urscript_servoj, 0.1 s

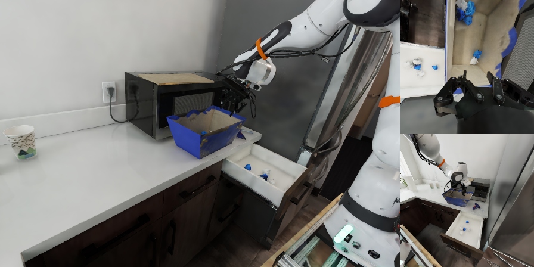R joints 0 16 -6 -119 18 153 50, 660 -58 181, 30 9 -95, 90 30 32, 63. Camera -27 661 496, 70 -57 -43, -58 -80 13
servoj([-0.0074, 0.2818, -0.0997, -2.0702, 0.3226, 2.6650, 0.8765])
rq_move(71)

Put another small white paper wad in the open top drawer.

servoj([0.0301, 0.3415, -0.1336, -1.9968, 0.2926, 2.6504, 1.0222])
